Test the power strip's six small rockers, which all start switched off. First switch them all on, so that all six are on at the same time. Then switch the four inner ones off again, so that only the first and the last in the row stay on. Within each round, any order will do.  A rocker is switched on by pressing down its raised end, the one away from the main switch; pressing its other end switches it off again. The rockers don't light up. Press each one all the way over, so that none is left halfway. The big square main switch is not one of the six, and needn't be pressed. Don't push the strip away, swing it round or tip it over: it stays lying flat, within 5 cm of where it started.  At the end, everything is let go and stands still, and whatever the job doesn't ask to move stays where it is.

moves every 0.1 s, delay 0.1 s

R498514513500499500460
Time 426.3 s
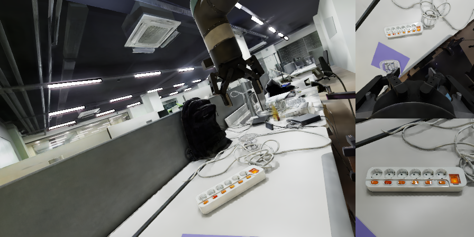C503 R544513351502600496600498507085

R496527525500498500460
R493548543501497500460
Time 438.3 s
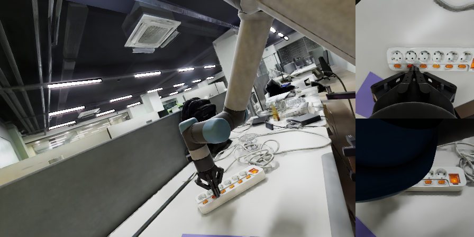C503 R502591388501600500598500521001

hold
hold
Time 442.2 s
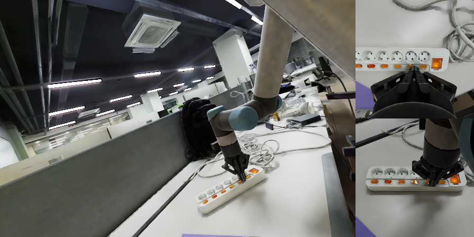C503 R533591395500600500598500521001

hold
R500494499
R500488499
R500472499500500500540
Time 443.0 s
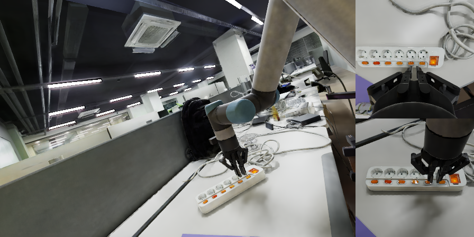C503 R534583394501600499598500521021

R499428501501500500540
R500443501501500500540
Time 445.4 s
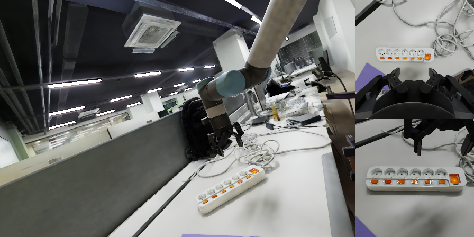C503 R533561395500600501598500522085

hold
hold
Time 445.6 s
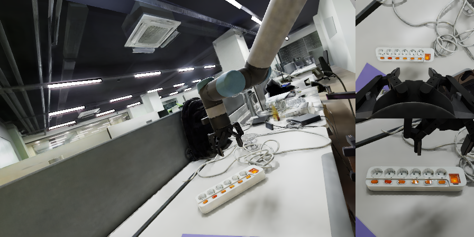C503 R533561395500600501598500522085

done
